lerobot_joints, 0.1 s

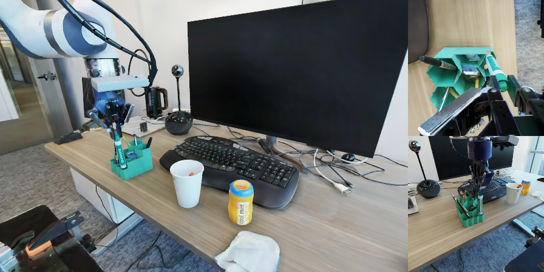R joints 25 23 1 -116 -1 138 -59, 537 266 161, -1 0 -100, -100 7 0, 18. Camera 265 -318 383, 71 60 -37, 64 -77 -2
{"j1.pos": 25.1, "j2.pos": 23.1, "j3.pos": 1.2, "j4.pos": -116.2, "j5.pos": -1.4, "j6.pos": 138.3, "j7.pos": -58.9, "grip.pos": 20}

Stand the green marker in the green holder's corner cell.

{"j1.pos": 25.0, "j2.pos": 23.6, "j3.pos": 1.2, "j4.pos": -116.2, "j5.pos": -1.3, "j6.pos": 138.9, "j7.pos": -59.0, "grip.pos": 0}
